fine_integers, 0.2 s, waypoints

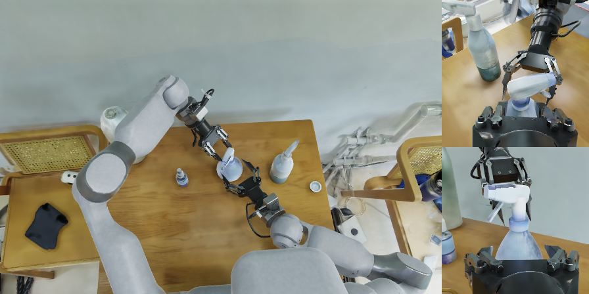R 479 -11 72, 84 47 -27, 49 -87 0, 87. L 498 5 119, -43 -53 -74, -73 68 -6, 45. Camera 51 58 1198, 41 -3 -91, -7 -100 0
47936,-1106,7166,-22106,-5893,-16752,8703,49810,464,11909,9575,-22518,4508,4465

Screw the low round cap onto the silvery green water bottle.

44954,-2874,8158,-21932,-6076,-16773,8744,50349,1292,13320,9911,-23112,4235,4538
